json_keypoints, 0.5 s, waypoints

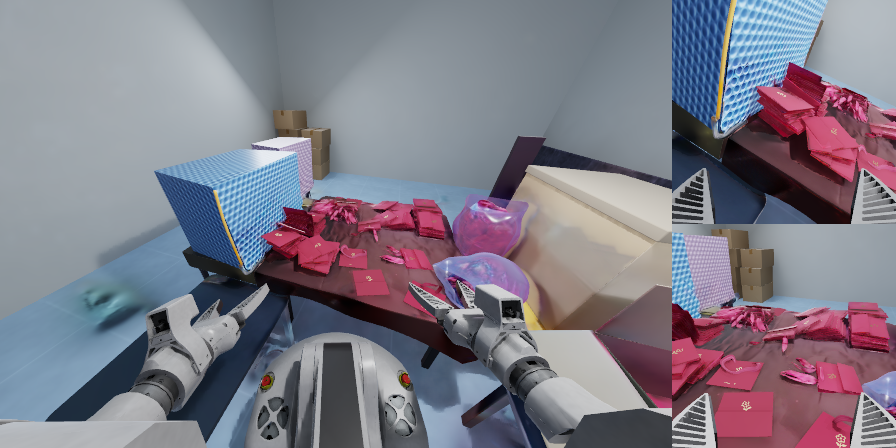R 215 -254 258, 94 2 -34, 3 -100 2, 119. L 204 253 234, 92 -2 -39, 12 -94 32, 119. Base. Camera -115 25 661, 85 -3 -53, -2 -100 2
{"right": {"points": [102.7, -256.4, 299.7, 213.7, -184.9, 257.1, 217.2, -323.8, 259.8]}, "left": {"points": [93.8, 255.4, 281.5, 212.4, 187.9, 256.4, 195.7, 318.9, 212.0]}, "base": [0.0, 0.0, 0.000]}

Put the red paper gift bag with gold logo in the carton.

{"right": {"points": [102.8, -256.4, 299.7, 213.7, -184.9, 257.1, 217.2, -323.8, 259.8]}, "left": {"points": [93.8, 255.4, 281.5, 212.4, 187.9, 256.4, 195.7, 318.8, 212.1]}, "base": [25.2, 3.7, 0.027]}
